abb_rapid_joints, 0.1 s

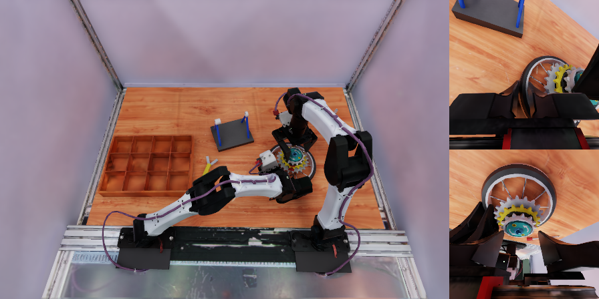R joints 14 108 89 -72 1 -13, 307 -241 100, -2 -1 -100, 44 -90 0, 82. L joints -74 146 116 -53 -67 -103, 274 -145 27, 89 21 -39, 35 -88 32, 23. Camera -181 8 936, 51 3 -86, 2 -100 -2
T_ROB_R: MoveAbsJ [13.6,107.9,88.7,-71.8,0.7,-12.9], vmax, fine, tool0;
T_ROB_R: g_MoveTo 81.9;
T_ROB_L: MoveAbsJ [-74.3,145.8,115.9,-53.4,-67.2,-103.0], vmax, fine, tool0;
T_ROB_L: g_MoveTo 23.0;

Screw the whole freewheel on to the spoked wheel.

T_ROB_R: MoveAbsJ [13.5,108.1,89.0,-72.1,0.2,-12.9], vmax, fine, tool0;
T_ROB_R: g_MoveTo 42.5;
T_ROB_L: g_MoveTo 17.9;
